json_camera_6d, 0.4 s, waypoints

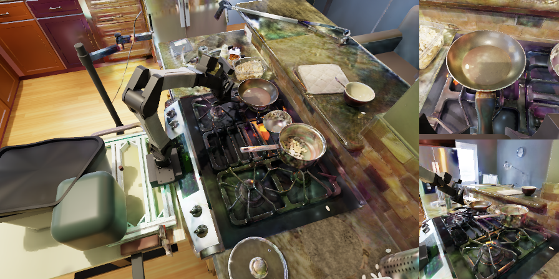R 76 -200 1040, 74 8 66, 41 73 -55, 49. Camera 865, 0 -58 -81
{"arm": {"position": [0.076, -0.200, 1.040], "rotation": [0.531, -0.677, -0.509, 0.408, 0.731, -0.547], "gripper": 0.049}}

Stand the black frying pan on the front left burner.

{"arm": {"position": [0.100, -0.189, 1.082], "rotation": [0.472, -0.679, -0.563, 0.411, 0.734, -0.541], "gripper": 0.049}}
